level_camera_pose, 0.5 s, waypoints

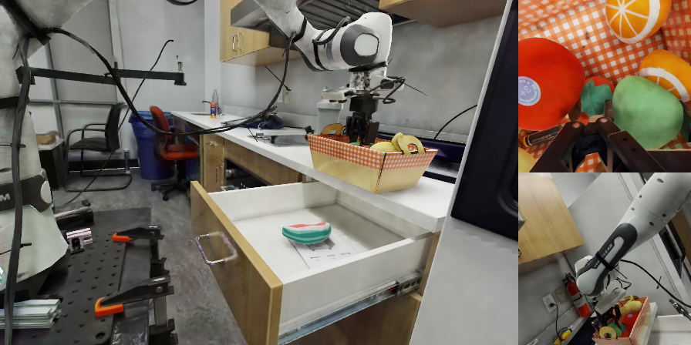R 293 131 729, 4 100 4, -11 -3 99, 59. Camera 388, 1 27 96, 100 -5 0
R573533432504600504489497599059

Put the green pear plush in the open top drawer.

R567514423505600504489496599018
